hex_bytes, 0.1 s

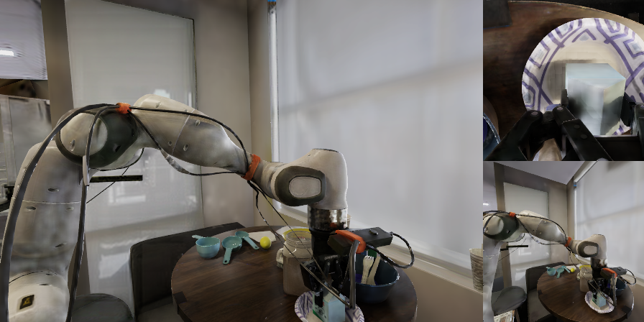R 191 360 527, -2 100 -6, -91 -4 -41, 51. Camera 418, 0 6 100, 100 3 0

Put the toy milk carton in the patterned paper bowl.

80180280580D8037F1E14
